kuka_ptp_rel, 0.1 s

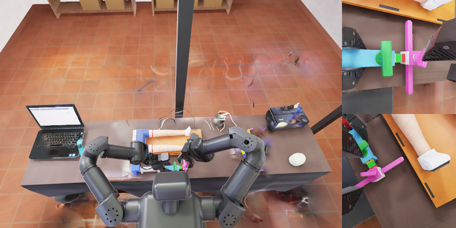R joints -138 -33 141 -138 149 -18 -42, 291 -108 127, -5 7 -100, -50 -87 -4, 54. L joints -107 39 -132 -125 76 26 -3, 295 -3 23, 0 -50 -87, -100 -1 1, 30. Camera -82 -1 1339, 53 -2 -84, -4 -100 0

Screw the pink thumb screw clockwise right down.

R: PTP_REL {A1 -0.12, A2 0.59, A3 -0.22, A4 -0.11, A5 1.03, A6 -0.13, A7 -0.89}
R: GRIP(55.4)
L: GRIP(18.7)
